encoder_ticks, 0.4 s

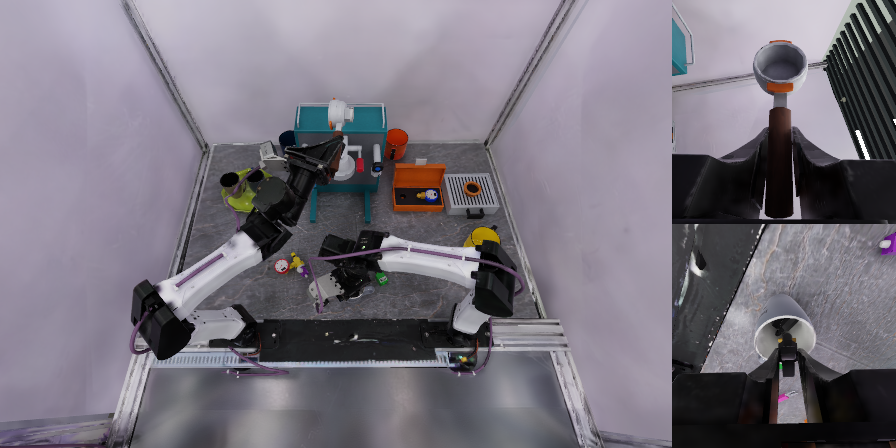R joints 68 95 76 -61 -8 -55, 118 -7 109, -7 22 -97, 82 57 7, 19. L joints -44 70 60 26 -18 -84, 315 33 449, 88 -40 27, -25 10 96, 22. Camera -171 29 951, 50 1 -87, 0 -100 -1
2823,3128,2912,1358,1959,1417,19,1553,2840,2730,2347,1838,1095,22

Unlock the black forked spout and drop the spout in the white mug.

2823,3128,2912,1359,1959,1415,35,1553,2841,2730,2347,1837,1095,0
